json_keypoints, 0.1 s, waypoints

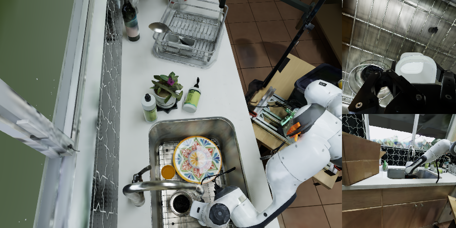R 665 -141 60, -1 0 -100, 44 90 -1, 73. Camera 796 -246 1219, -35 -29 -89, -64 77 0
{"arm": {"points": [666.3, -140.4, 180.2, 644.6, -182.8, 60.7, 685.5, -99.1, 59.8]}}

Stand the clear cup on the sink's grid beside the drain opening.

{"arm": {"points": [670.9, -140.4, 188.5, 651.4, -182.1, 68.3, 690.9, -98.0, 68.7]}}
